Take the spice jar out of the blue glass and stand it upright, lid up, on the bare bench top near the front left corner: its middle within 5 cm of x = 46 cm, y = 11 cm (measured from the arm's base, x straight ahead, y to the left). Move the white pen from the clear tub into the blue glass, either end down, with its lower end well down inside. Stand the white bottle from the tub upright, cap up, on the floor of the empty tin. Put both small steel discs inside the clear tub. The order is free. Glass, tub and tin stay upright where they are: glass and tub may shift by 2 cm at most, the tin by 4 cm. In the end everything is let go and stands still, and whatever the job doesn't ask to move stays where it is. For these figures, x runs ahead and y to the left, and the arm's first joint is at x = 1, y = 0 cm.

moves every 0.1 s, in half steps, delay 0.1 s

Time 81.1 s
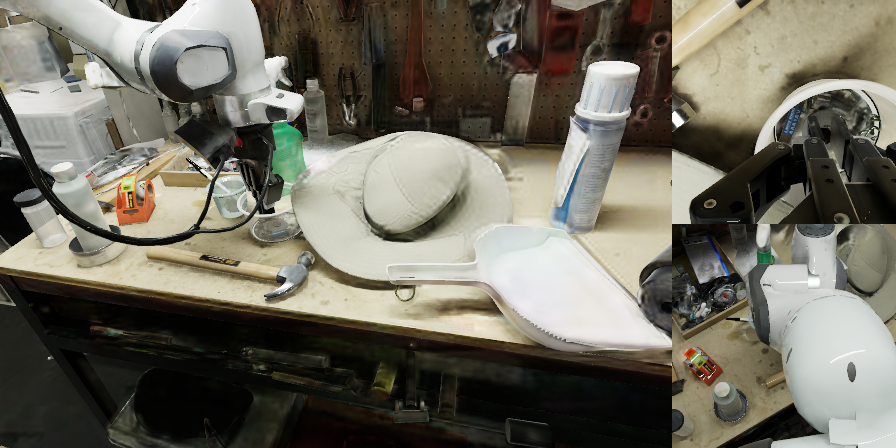C534 R459600401502600497441504581014e383477329

R493516521506502501490
R493504521508502502490
R493498521508502502490
R494498519506502501490
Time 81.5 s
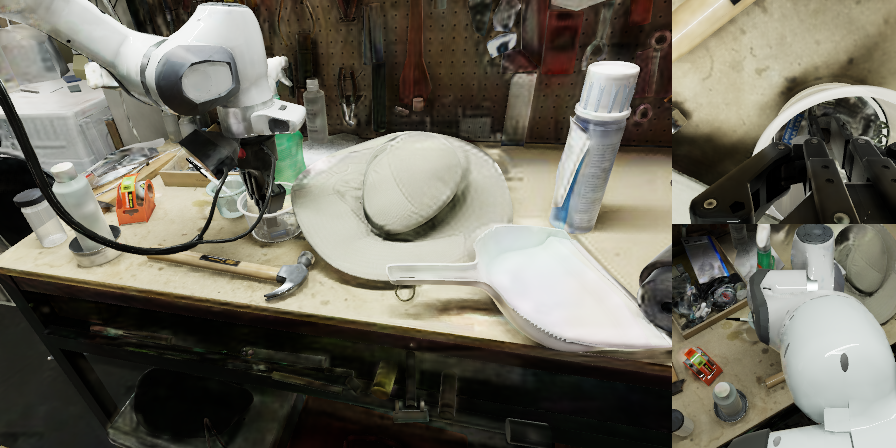C534 R459603401502600497442504581014e384479330

R494498519506500501490
R494498515
R495500511
R499500504
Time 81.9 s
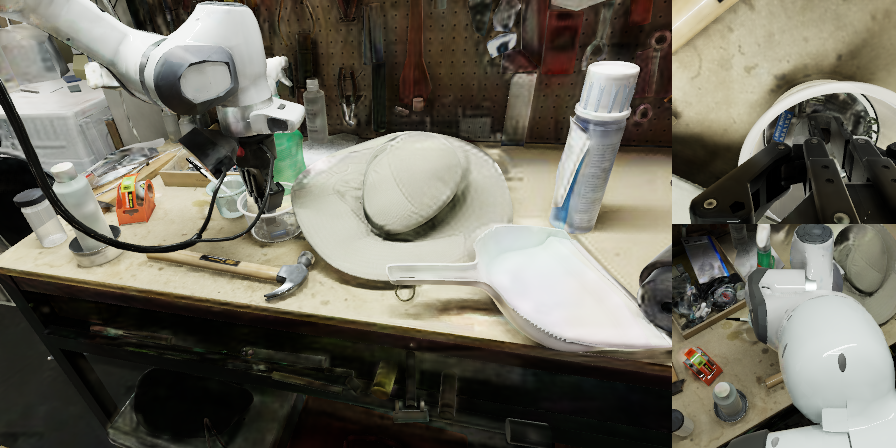C534 R458602404502600499443502582014e383479330

hold
hold
hold
hold
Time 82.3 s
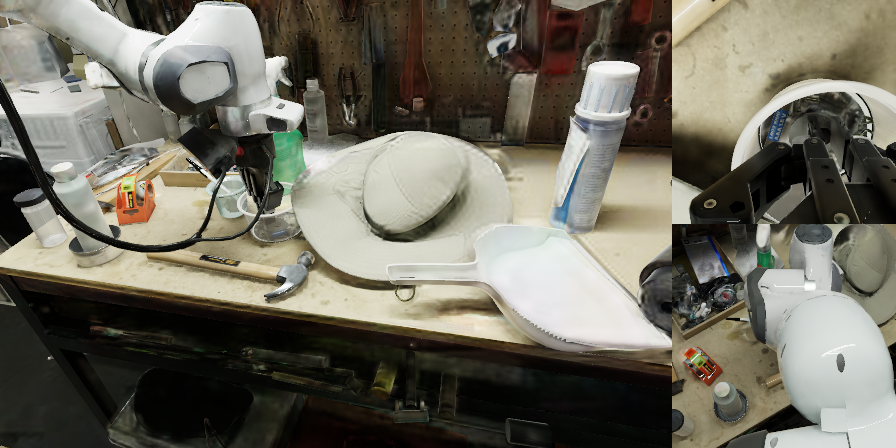C534 R458602404502600499442501581014e383479330

hold
hold
hold
hold
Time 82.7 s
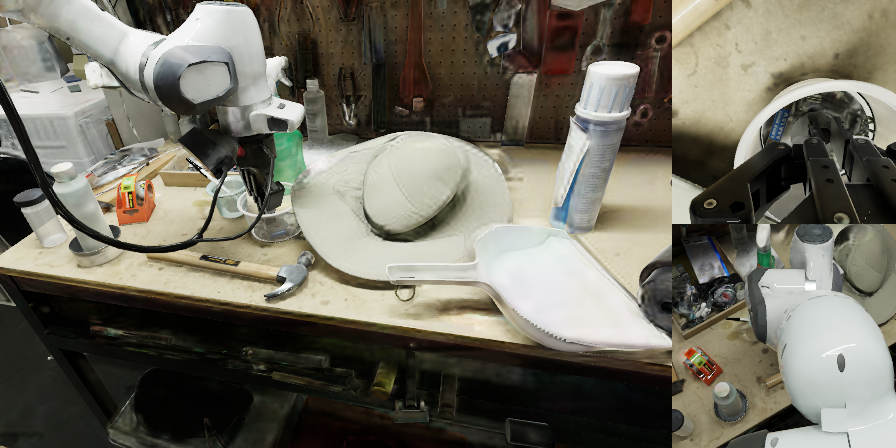C534 R458602404502600499442502581014e383479330

hold
hold
R500500502500500500515
R500500502500500500515
R500500502500500500515
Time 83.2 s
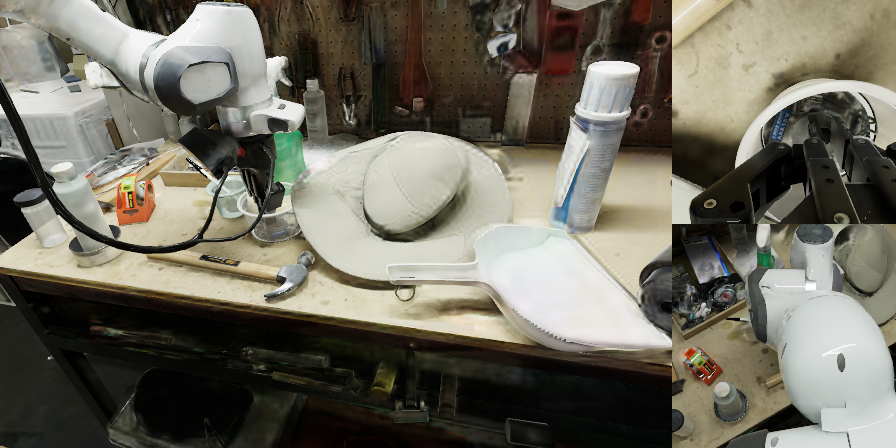C534 R458602403502600499442502581018e383479330

R500500502500500500507
R500474502
R500448502
R490400500
